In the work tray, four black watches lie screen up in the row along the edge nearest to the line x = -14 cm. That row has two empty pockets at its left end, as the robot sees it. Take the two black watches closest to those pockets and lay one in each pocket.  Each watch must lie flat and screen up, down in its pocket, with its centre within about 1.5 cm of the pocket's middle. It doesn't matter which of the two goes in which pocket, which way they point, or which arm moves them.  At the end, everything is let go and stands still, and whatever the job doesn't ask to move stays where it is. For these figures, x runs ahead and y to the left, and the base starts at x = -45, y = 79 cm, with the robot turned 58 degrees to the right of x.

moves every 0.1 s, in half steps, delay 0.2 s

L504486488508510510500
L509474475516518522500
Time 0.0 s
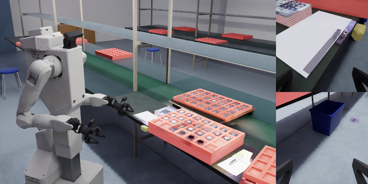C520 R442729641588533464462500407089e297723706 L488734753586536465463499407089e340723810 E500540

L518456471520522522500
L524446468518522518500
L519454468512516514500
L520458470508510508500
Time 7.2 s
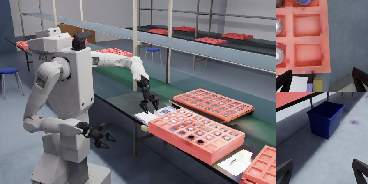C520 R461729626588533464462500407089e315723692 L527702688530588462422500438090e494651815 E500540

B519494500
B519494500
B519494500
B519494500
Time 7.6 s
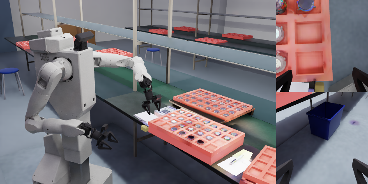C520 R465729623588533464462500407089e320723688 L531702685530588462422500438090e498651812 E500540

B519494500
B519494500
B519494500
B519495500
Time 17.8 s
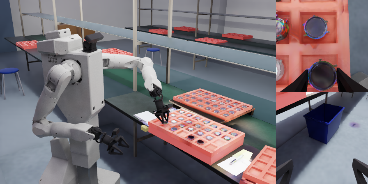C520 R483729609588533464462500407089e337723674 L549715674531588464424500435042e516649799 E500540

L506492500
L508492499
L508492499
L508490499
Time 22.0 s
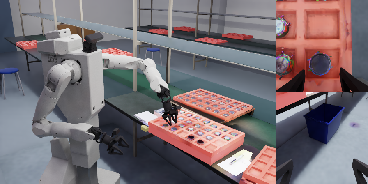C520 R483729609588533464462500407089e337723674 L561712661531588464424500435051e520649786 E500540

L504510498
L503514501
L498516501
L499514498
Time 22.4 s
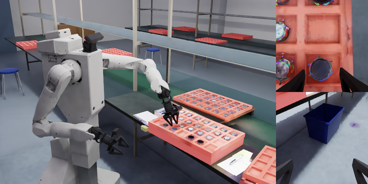C520 R483729609588533464462500407089e337723674 L562712660532587463424500435051e521649785 E500540

L499510498
L501504497
hold
hold
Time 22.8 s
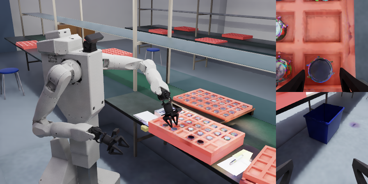C520 R483729609588533464462500407089e337723674 L562715660532588463424500435051e520650784 E500540

hold
L502506499
L502512499
L502512499
L500514500
L500514500
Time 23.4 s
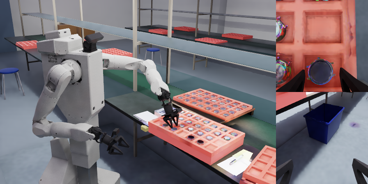C520 R483729609588533464462500407089e337723674 L563716660532587463424500435051e520651784 E500540

L500510500
L500510500
L500510500
L500508500
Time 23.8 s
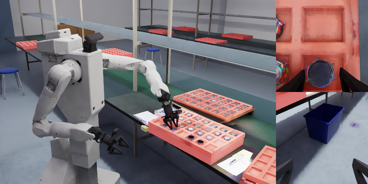C520 R483729609588533464462500407089e337723674 L563719660532587463424500435051e520652784 E500540

L500508500e496516500
L500504500e496514500
L498506501
hold
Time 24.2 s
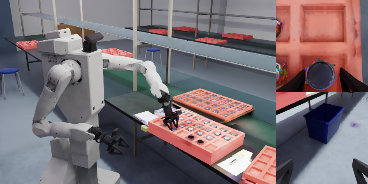C520 R483729609588533464462500407089e337723674 L563720660532587463424500435051e520653784 E500540

hold
L500500500500500500483
L500500500500500500483
L497500499501500502492
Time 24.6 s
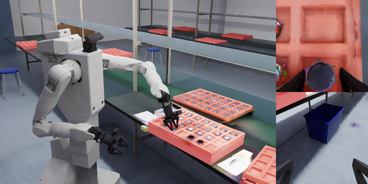C520 R483729609588533464462500407089e337723674 L563720660533587463425500434047e520654784 E500540

L498502501500500500493
L498500501500500500493
L499500503500500500493
L500492500
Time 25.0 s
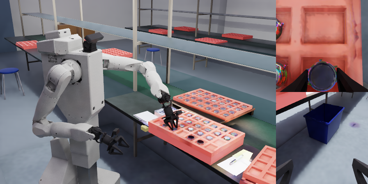C520 R483729609588533464462500407089e337723674 L563720660533587463425500434042e520654783 E500540

L501482497
L502468499
L502458499
L493450509
L485444521
L470458543
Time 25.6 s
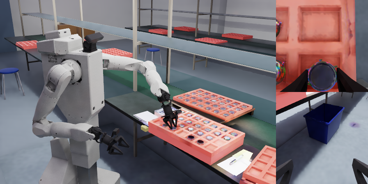C520 R483729609588533464462500407089e337723674 L561718659531588464424499435042e520653783 E500540

L465470556
L467480551
L465484551
L460486554e481482558
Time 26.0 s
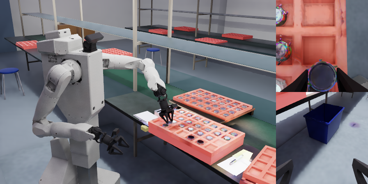C520 R483729609588533464462500407089e337723674 L555711665531588463424500435042e519650791 E500540

L452488557e478484561
L477490538
L479494539
L474496541
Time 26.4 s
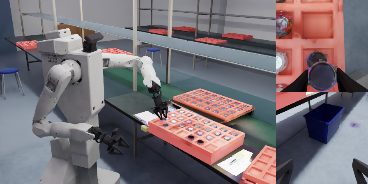C520 R483729609588533464462500407089e337723674 L545709677530588463424499436042e515647803 E500540

L463496541
L481498532
L487506525
L489510520
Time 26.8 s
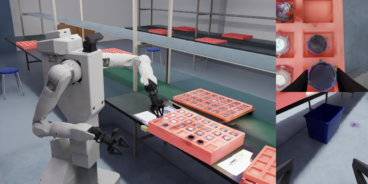C520 R483729609588533464462500407089e337723674 L540708682531588463424499436042e512647810 E500540

L485512517
L489506511
L498506505
L503510503
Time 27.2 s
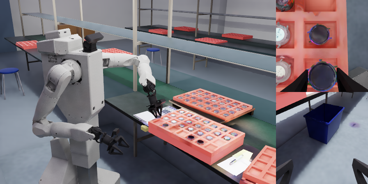C520 R483729609588533464462500407089e337723674 L538710687531588463424500435042e509647813 E500540

L503510501
L500512500
L502510499
L504508500e496516500
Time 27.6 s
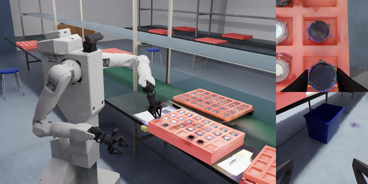C520 R483729609588533464462500407089e337723674 L537712688531588463424500435042e509648814 E500540

L504506500e496516500
L501508502
hold
L504496500
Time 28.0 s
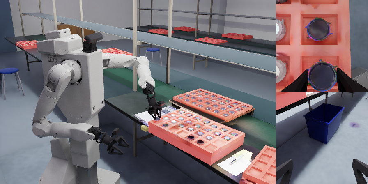C520 R483729609588533464462500407089e337723674 L536715688531588463424499435042e508650814 E500540

L506494500
L504496500
L503498501
hold
L503504501
L503510503
L503510503
L499514503
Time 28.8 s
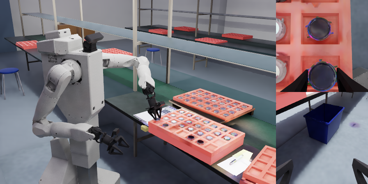C520 R483729609588533464462500407089e337723674 L537715688532587463424500435042e508651814 E500540

L499516503
L499512503
L498512501
L499510498
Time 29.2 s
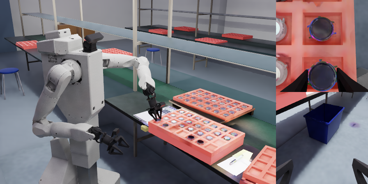C520 R483729609588533464462500407089e337723674 L538717688532587463424500435042e508651814 E500540

L500510500
L498510501
L498506501501498502514e496512500
L500504500500498500510e497512499
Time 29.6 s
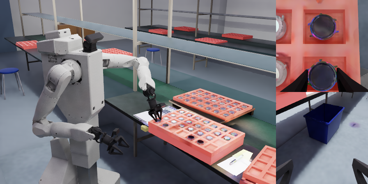C520 R483729609588533464462500407089e337723674 L538719689532587463424500434042e507652815 E500540

L497506499500500500506
L497502499
hold
hold
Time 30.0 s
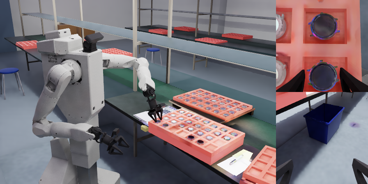C520 R483729609588533464462500407089e337723674 L538719689533587463425500434052e507653815 E500540

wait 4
L501490497
L505482496
L505468496
L503454497
L499430498500500500521
L489414500500500500521
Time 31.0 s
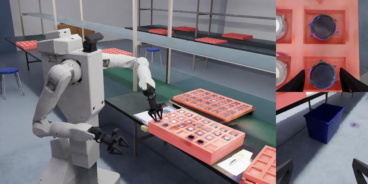C520 R483729609588533464462500407089e337723674 L538718689531588464425500434051e507652814 E500540

L485420500499500498530
L484432502498500496520
L486464502500500500511e504470505
L493488503e503478503
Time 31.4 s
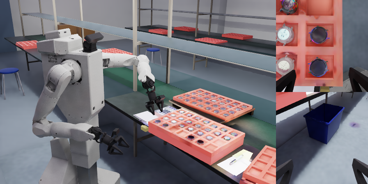C520 R483729609588533464462500407089e337723674 L536702687532587463425499434084e508647815 E500540

L503494503
L504494500
hold
hold
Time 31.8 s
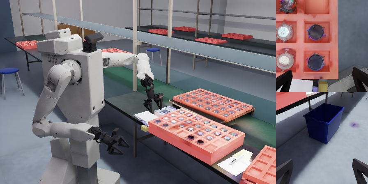C520 R483729609588533464462500407089e337723674 L533700688531588464424500434090e509644815 E500540

hold
hold
hold
hold
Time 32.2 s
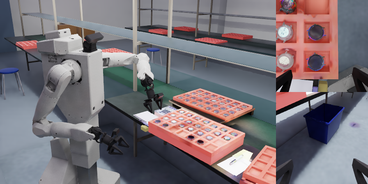C520 R483729609588533464462500407089e337723674 L534700688531588464424500434090e509644815 E500540

hold
hold
hold
hold
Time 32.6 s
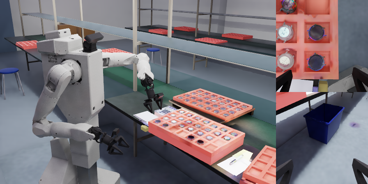C520 R483729609588533464462500407089e337723674 L534700688531588464425500434090e509644815 E500540

hold
hold
hold
hold
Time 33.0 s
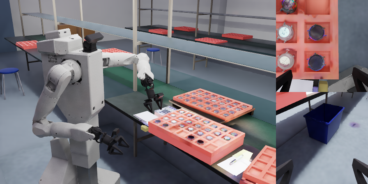C520 R483729609588533464462500407089e337723674 L534700688531588464425500434090e509644815 E500540

done
